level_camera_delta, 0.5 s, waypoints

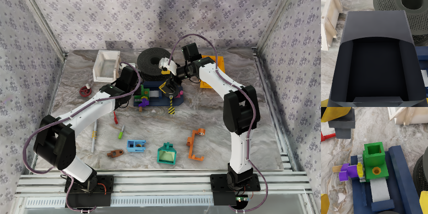R -1 782 586, -80 59 11, 14 -1 99, 80. L -140 774 561, 1 67 74, 100 -1 -1, 24. Camera 947, -1 87 49, 100 1 0

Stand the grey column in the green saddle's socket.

R500500500500500500501 L525495538526499501487
